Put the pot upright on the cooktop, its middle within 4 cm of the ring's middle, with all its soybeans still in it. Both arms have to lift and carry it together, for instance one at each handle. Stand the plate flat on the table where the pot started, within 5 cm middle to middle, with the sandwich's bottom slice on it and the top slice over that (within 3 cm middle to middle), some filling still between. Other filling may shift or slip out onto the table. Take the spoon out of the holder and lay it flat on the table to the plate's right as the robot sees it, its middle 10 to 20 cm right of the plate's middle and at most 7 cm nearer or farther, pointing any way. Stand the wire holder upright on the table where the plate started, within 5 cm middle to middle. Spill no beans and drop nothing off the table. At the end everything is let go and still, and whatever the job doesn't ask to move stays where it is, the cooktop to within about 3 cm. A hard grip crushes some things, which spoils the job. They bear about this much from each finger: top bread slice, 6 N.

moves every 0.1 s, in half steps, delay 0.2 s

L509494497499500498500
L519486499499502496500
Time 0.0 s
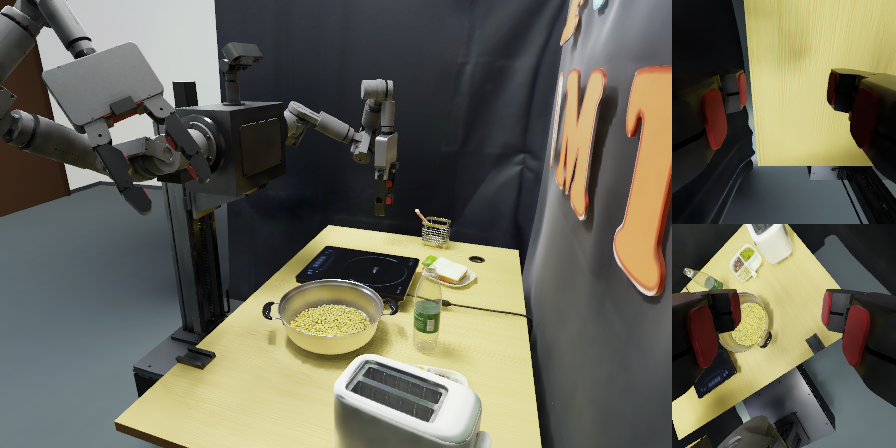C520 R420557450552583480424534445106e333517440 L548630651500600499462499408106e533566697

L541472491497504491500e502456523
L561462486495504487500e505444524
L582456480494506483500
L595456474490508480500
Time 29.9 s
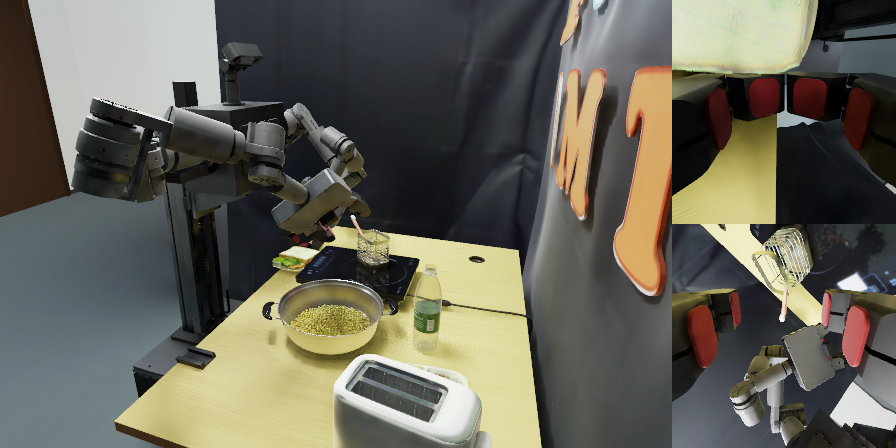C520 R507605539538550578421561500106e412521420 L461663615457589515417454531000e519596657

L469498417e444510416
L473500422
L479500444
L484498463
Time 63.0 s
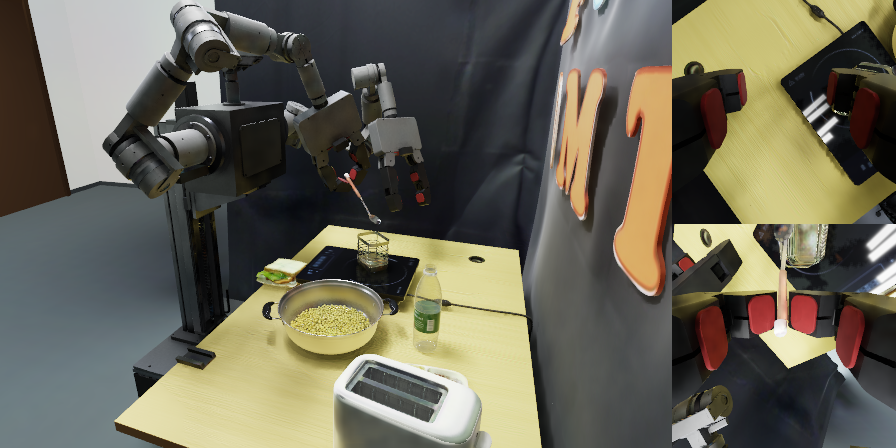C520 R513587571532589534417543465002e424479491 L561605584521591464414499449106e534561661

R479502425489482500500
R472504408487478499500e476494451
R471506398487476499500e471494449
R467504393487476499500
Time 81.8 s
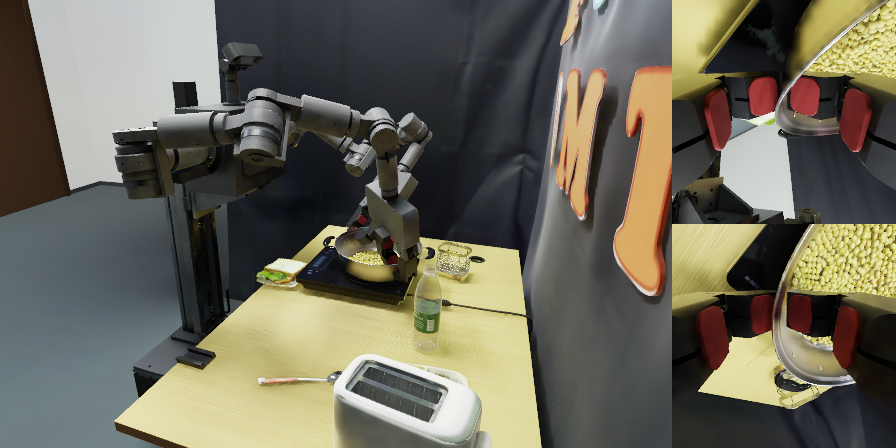C520 R545641527517592535455475586002e461521481 L516639579445573459546485412002e532577672

hold
R500494500501500502540 L500494500500500500540
R500486500501500502540 L500488500500500500540
R499476498500502500540 L503478501500502500540
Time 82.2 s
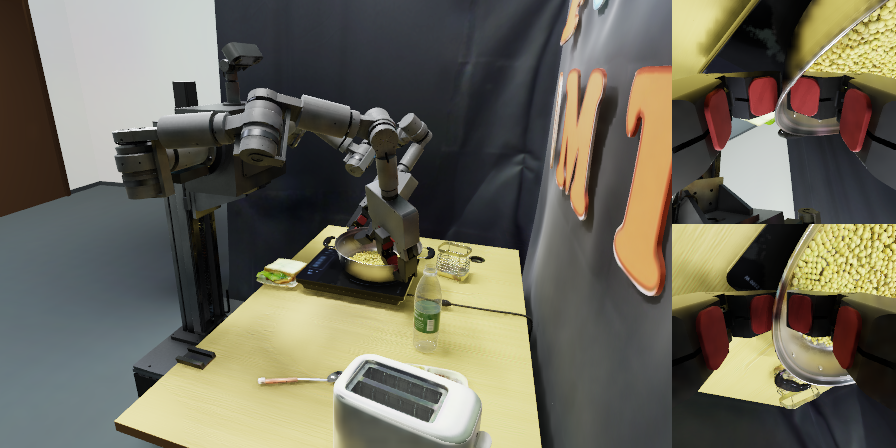C520 R545641527516592535454476585018e461521481 L516639579445573459546485413015e532576672

R499466498500504500540 L503470503500502500540
R498436494500504500540 L509446507499500498540
R494414489501502502523 L515428512499502498527
R490412495501506504508 L518414525497502499512
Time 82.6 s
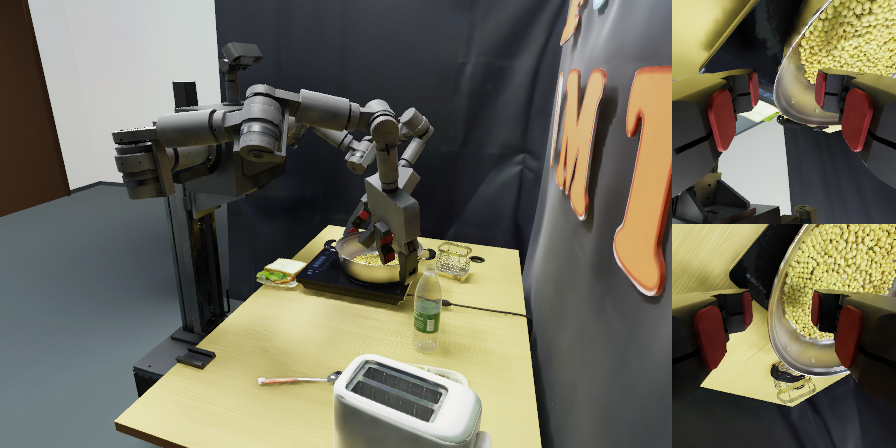C520 R544635526516592535454476585092e460518482 L518633580446573459547486413089e533573672

R482424504502512506500 L518408542
R470452522504522511500 L512426572
R457472535504530518500 L509444599e502490551
R450482544506536521500 L506460596e498498548
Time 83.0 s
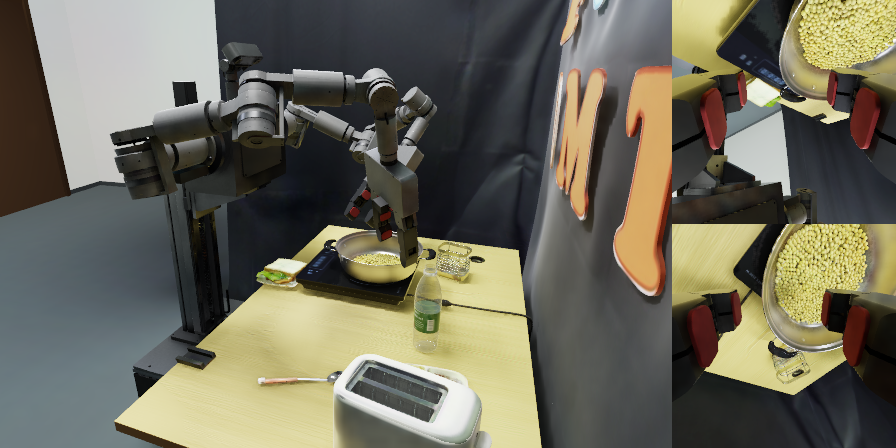C520 R542618526516592535460474588106e457512484 L521616587446573458547485413106e535563674

R448484549506538521500e482472496 L505468583
R446486550506538521500e482474492 L504478556
R449486547506540521500 L502488533
R450486548506540521500 L499494515
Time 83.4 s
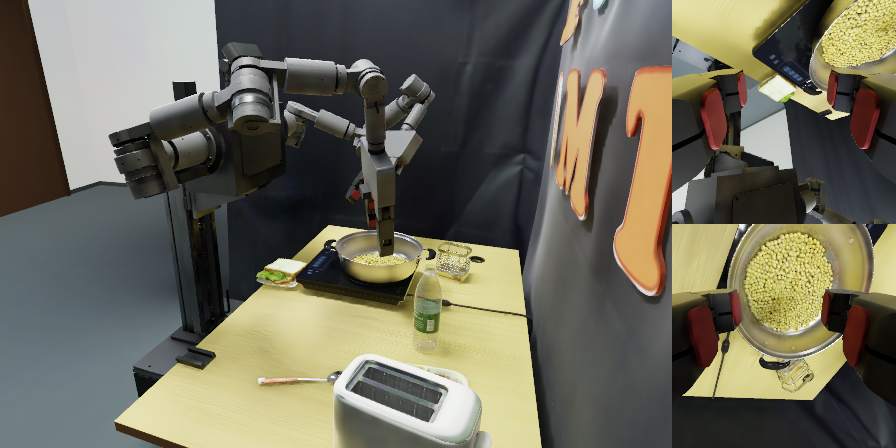C520 R530615536510593535487466593106e453505485 L523608605446573458547486413106e536562684

R448486549506538523500
R446490550506540523500e488484496
R448492549506540521500e486482490
R448494549504538522500
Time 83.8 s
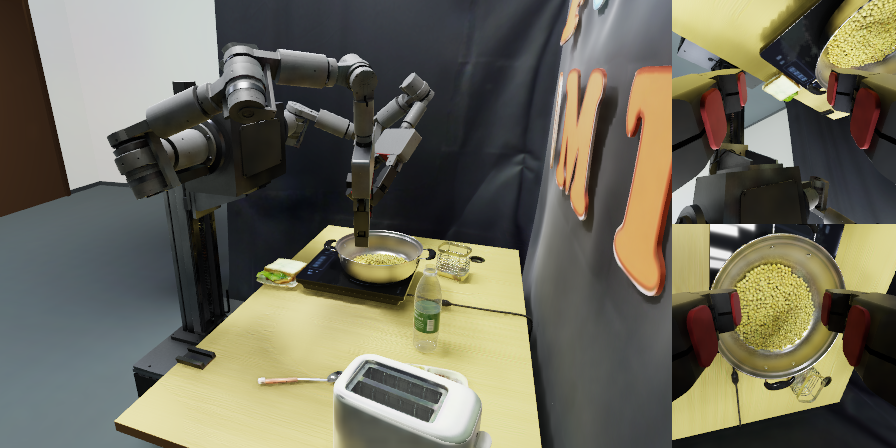C520 R519612546505593537519463591106e450500487 L523607608446573459547486413106e535561686

R446498550502538523500
R444500551502540523500
R446502550502540523500e494492496
R448504549501538525500e500500494
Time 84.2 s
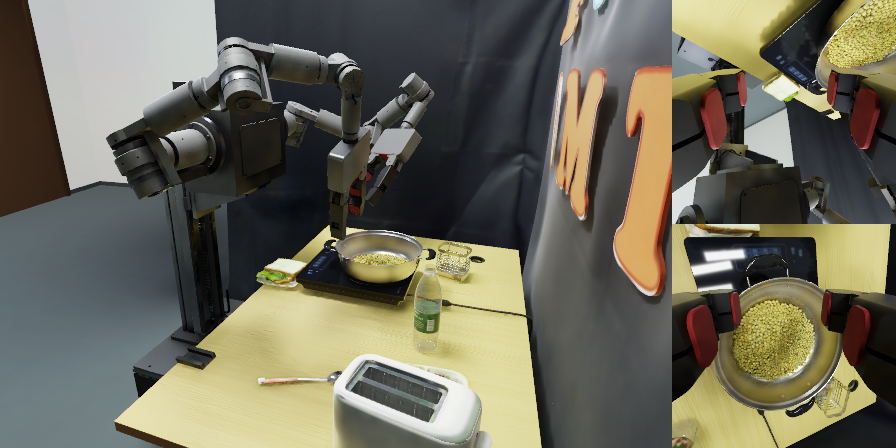C520 R508611556500592538549467580106e447497488 L523607608446573459547485413106e535561686

R448508549501538525500
R445512548500538523500
R444512551498538524500
R446512550498540524500e501500508
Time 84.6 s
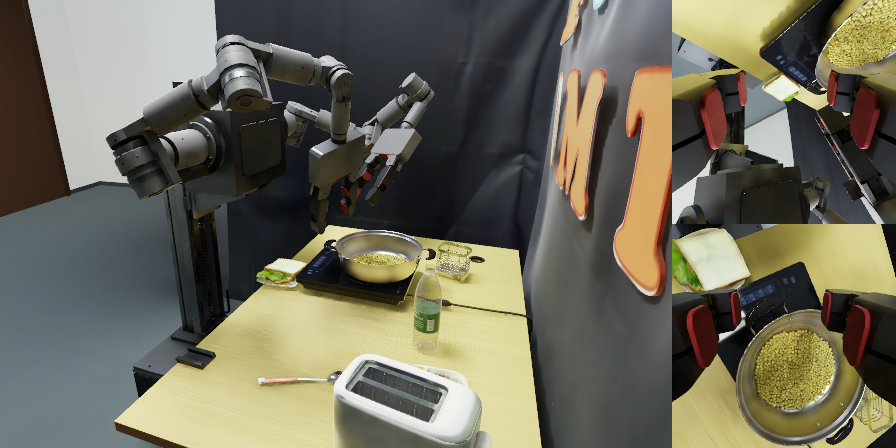C520 R496612566495592539574477563106e446495489 L523607608446573459547485413106e535561686

R444512551498540524500e504504499
R449512547498538524500
R447512547501538525500
R444512551501538525500
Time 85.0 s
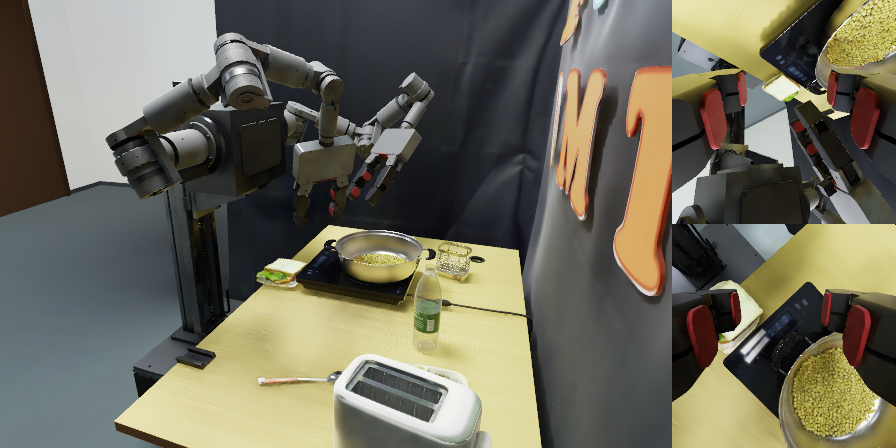C520 R484615577490591540592493540106e445494492 L523607608446573459547485413106e535561686

R446512550498538524500
R445524548498538524500e508508505
R447536547498538524500e516516498
R452554543498534522500
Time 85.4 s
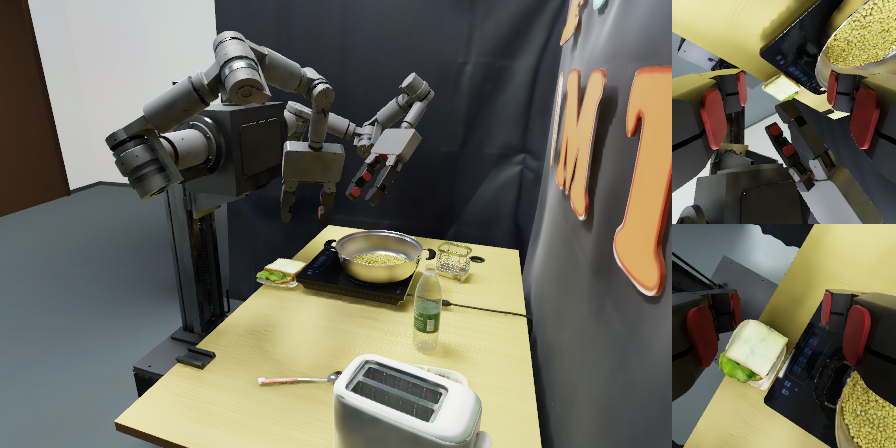C520 R472618587485589543599510513106e444494497 L523607608446573459547485413106e535561686

R456564544498532522500
R461568534497528520500
R468562529497522516500e528536511
R479546518498514511500e527534498
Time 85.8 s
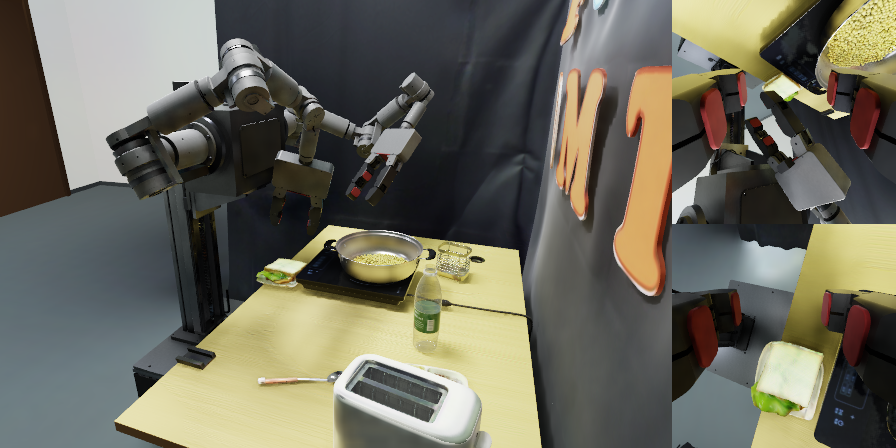C520 R463629596481587546596526490106e447498499 L523607608446573459547485413106e535561686

R487528511498508507500
R494512507499506503500
hold
Re505506492
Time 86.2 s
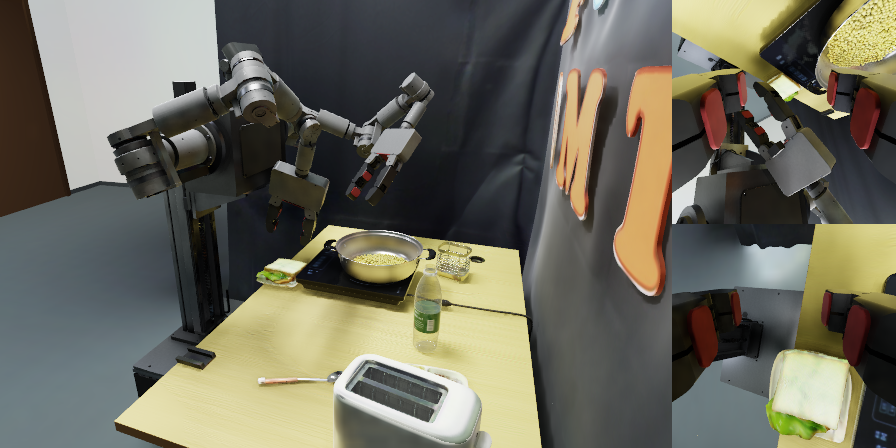C520 R458637599479586546593532482106e451503501 L523607608446573459547485413106e535561686

Re507508491
hold
hold
hold
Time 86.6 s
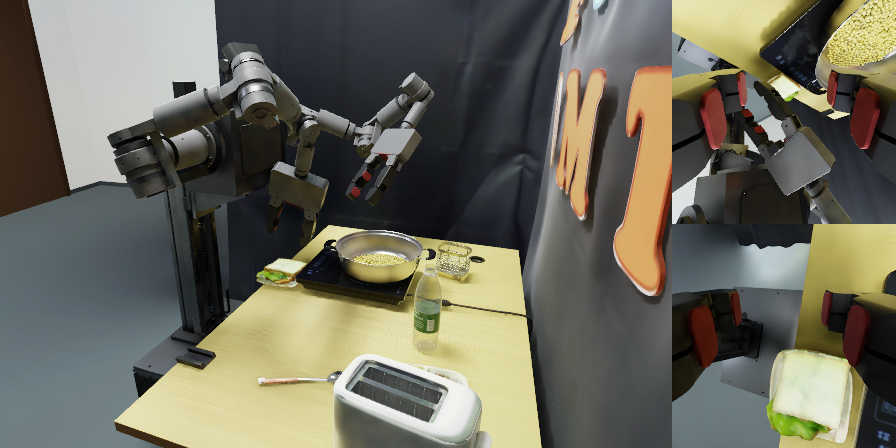C520 R458638599480586546593532481106e451503500 L523607608446573459547485413106e535561686

hold
hold
hold
hold
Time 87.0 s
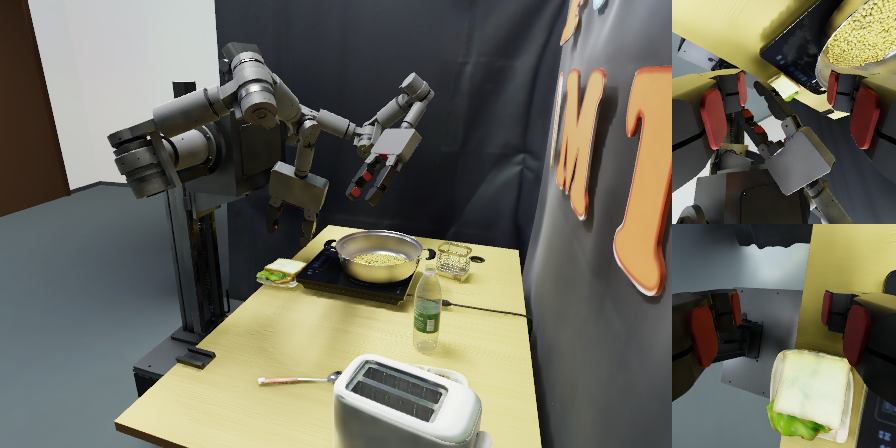C520 R459638599480587546593532480106e451503500 L523607608446573459547485413106e535561686

R501504497500500500460
R500508496500500500460
R502516495500500500460
R504522492500502500460e521526477
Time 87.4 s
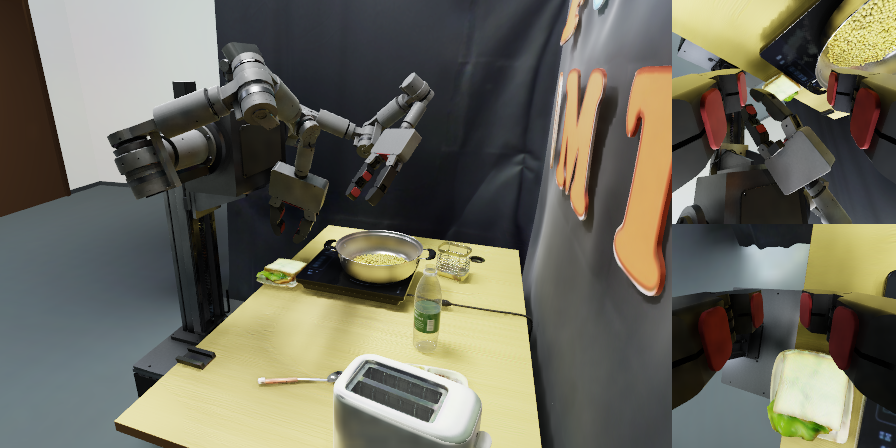C520 R458638599480586546593532480062e452504500 L523607608446573459547485413106e535561686

R501530491500502500484e525532476
R504536492500500500474
R502546495
R502552493
